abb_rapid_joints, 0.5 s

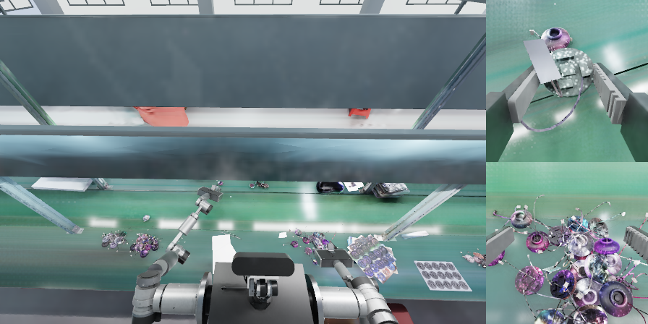R joints 65 -69 -69 -138 28 64 2, 316 -399 118, 79 0 -62, 1 -100 1, 92. L joints -122 -86 123 -65 -5 41 -13, 730 263 56, 76 -21 -61, -32 -95 -7, 40. Camera -97 44 1202, 70 2 -72, 2 -100 0
T_ROB_R: MoveAbsJ [65.4,-68.8,-69.5,-137.9,28.1,64.3,1.6], vmax, fine, tool0;
T_ROB_R: g_MoveTo 92.0;
T_ROB_L: MoveAbsJ [-122.1,-86.5,122.5,-65.2,-4.9,41.2,-13.4], vmax, fine, tool0;
T_ROB_L: g_MoveTo 40.2;

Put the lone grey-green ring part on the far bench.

T_ROB_L: MoveAbsJ [-130.1,-85.8,113.7,-47.8,-3.3,32.1,-18.1], vmax, fine, tool0;
T_ROB_L: g_MoveTo 28.0;
